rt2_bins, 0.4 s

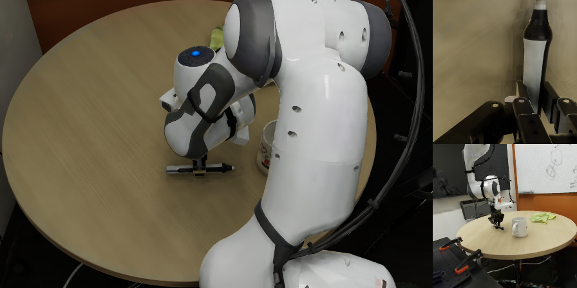R 496 120 24, -1 0 -100, -100 2 1, 19. Camera -371 120 1168, 63 -3 -77, -5 -100 0

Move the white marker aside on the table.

0 128 128 128 128 128 128 255
